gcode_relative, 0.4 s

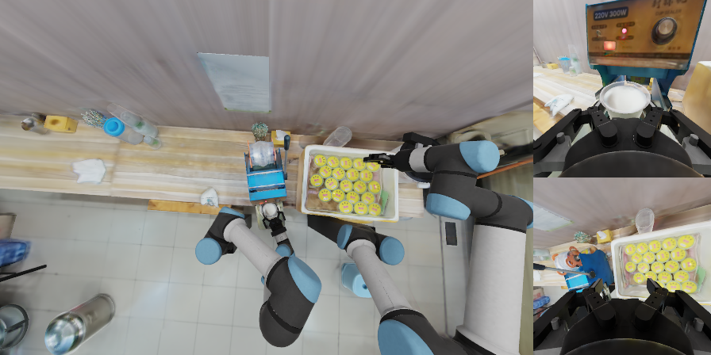R 369 -292 625, 17 26 -95, -18 -94 -29, 85. L 160 123 200, 90 37 -22, 38 -92 0, 75. Camera 215 137 1280, 15 1 -99, 0 -100 -1

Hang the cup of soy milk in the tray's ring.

T1 G91 G1 X3.5 Y10.6 Z0.2 A1.4 B-1.5 C3.3 S84.9
T2 G91 G1 X0.0 Y0.0 Z0.0 A0.0 B0.0 C0.0 S85.0
